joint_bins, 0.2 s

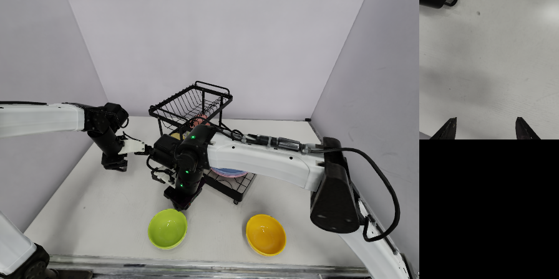R joints 67 136 129 -70 -4 9, 185 83 106, 1 23 -97, -87 49 11, 32. L joints -16 98 69 -47 -4 61, 349 316 93, 25 1 -97, -95 -22 -24, 59. Camera -90 4 591, 76 0 -66, 2 -100 1

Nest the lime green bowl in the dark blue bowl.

128 128 128 128 128 128 85 128 128 128 128 128 128 160
